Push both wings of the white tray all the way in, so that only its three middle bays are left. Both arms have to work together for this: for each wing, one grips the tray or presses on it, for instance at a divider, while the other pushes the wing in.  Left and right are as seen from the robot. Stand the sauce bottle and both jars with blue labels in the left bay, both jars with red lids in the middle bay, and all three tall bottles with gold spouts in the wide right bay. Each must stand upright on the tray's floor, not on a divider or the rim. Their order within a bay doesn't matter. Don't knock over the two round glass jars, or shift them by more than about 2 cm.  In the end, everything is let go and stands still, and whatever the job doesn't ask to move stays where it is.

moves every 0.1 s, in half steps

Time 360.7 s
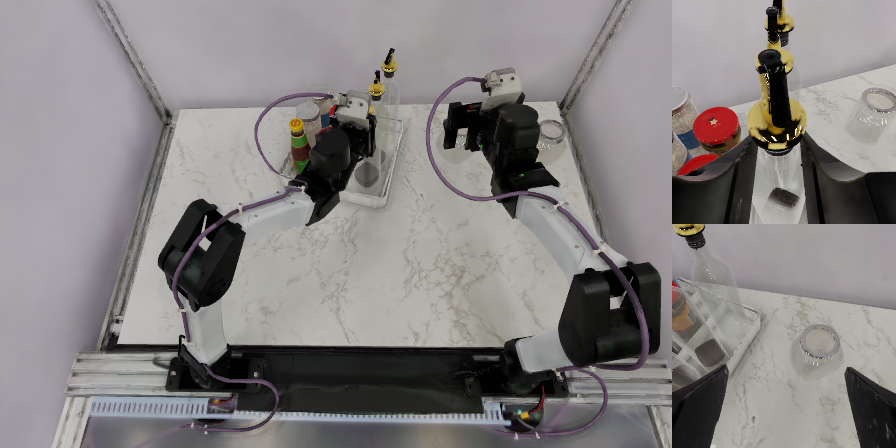C560 R558670410485519597599500515085 L508674416537498593593499463028

L497550495492500507490
L496544493492500507490
L496544493494500506490
L496542493494500506490
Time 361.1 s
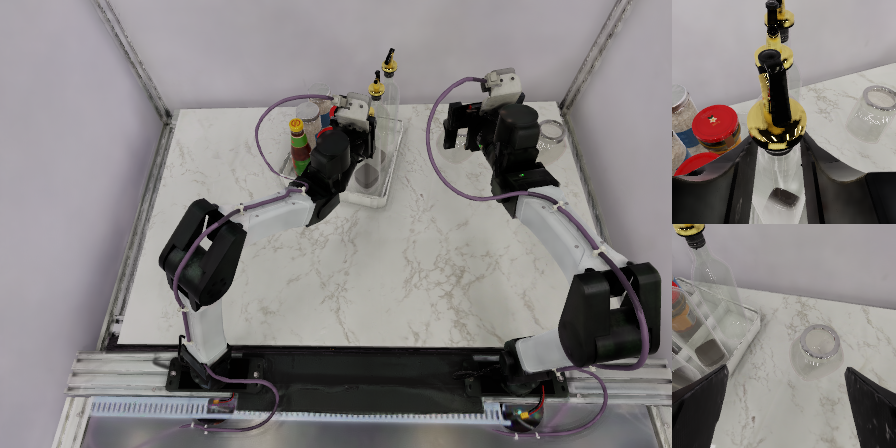C560 R558670410485519597599500515085 L508676416537498593593499463028

L497540495494500506490
L498530497494500506490
L499522498496500505490
L499522498496500505490
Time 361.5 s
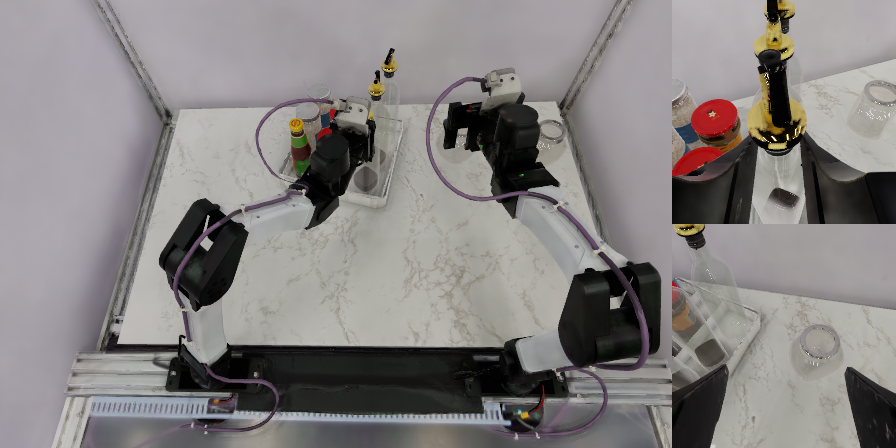C560 R558670410485519597599500515085 L508677415537498593593499463028

L499522498496500505490
L500522500494500506490
L500522500494500506490
L500520500494500506490
L500520500494500506490
L500520500494500506490
L500520500494500506490
L500520500494500506490
L500520500494500506490
L500520500494500506490
L500518500496500505490
L500518500496500505490
L500518500496500505490
L500518500496500505490
L500518500496500505490
L500518500496500505490
L500490500496500505526
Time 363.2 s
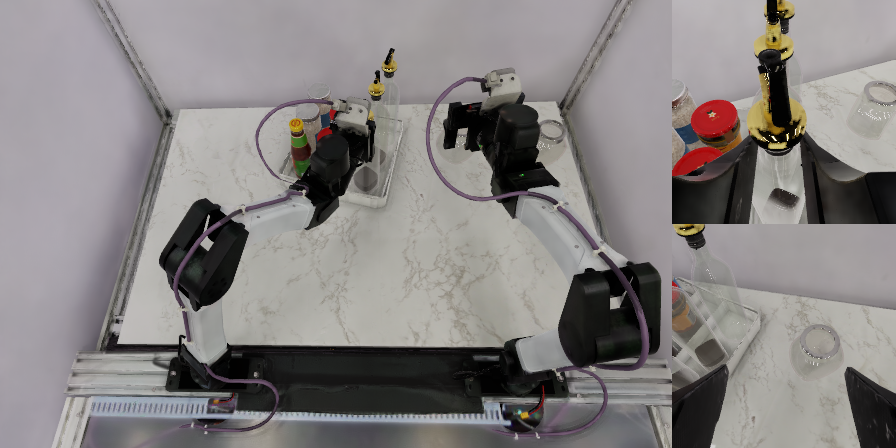C560 R558670410485519597599500515085 L508677415538498593593500462028

L500464500496500505526
L499464498496500505526
L500448500502500496505
L497438499508500491500
